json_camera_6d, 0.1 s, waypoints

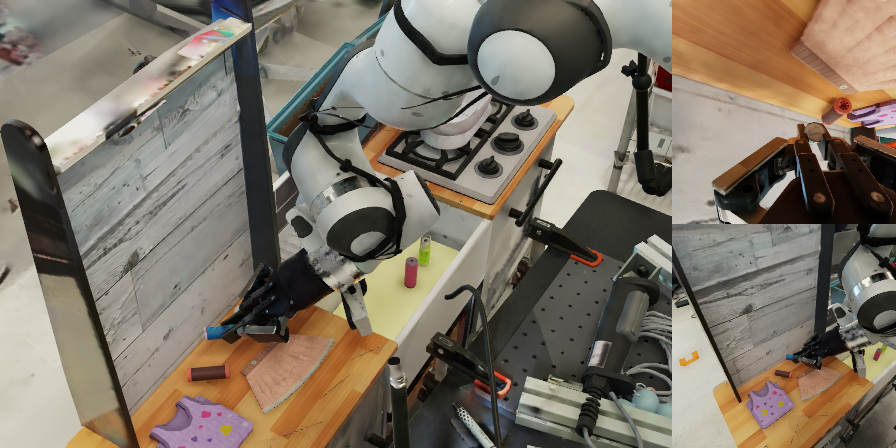R -146 150 1317, -78 55 31, 18 67 -72, 17. Camera 1050, 0 -74 -68
{"arm": {"position": [-0.146, 0.150, 1.317], "rotation": [0.605, 0.500, 0.620, 0.182, 0.671, -0.719], "gripper": 0.017}}

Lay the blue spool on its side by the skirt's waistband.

{"arm": {"position": [-0.150, 0.163, 1.330], "rotation": [0.605, 0.503, 0.617, 0.184, 0.666, -0.723], "gripper": 0.000}}
